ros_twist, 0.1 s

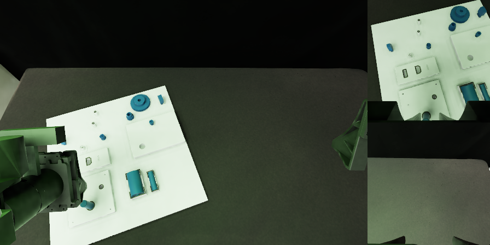R 336 -253 232, 73 -1 -68, -1 -100 1, 74. L 286 271 115, 56 3 -83, 7 -100 0, 28. Camera 201 32 567, 47 3 -88, 1 -100 -2

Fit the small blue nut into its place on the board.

right_twist: {linear: {x: 0.000, y: 0.000, z: 0.000}, angular: {x: 0.00, y: 0.00, z: 0.00}}
right_gripper: {position: 0.074}
left_twist: {linear: {x: 0.129, y: -0.081, z: -0.006}, angular: {x: -0.04, y: -0.08, z: -0.24}}
left_gripper: {position: 0.029}
